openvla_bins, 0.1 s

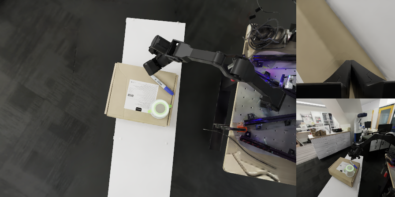R 24 -150 1456, -50 24 83, 68 -48 55, 0. Camera 1530, 0 -7 -100

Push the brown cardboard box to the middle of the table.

129 133 127 128 128 126 0
